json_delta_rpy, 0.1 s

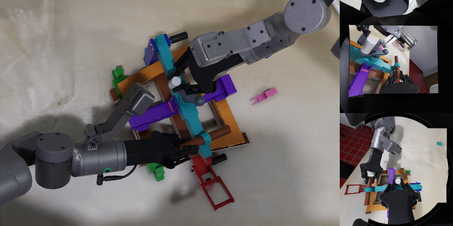R 406 62 166, -24 66 -71, 90 42 9, 18. L 296 23 119, 18 -95 -24, -67 -30 68, 17. Camera 178 198 848, 24 -18 -96, 1 -98 18

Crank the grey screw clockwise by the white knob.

{"right": {"position": {"x": 1.4, "y": -1.7, "z": 0.0}, "grip": 0.15}, "left": {"position": {"x": 0.7, "y": -0.2, "z": 1.0}, "rotation": {"roll": -0.1, "pitch": -0.1, "yaw": 0.0}, "grip": 0.06}}
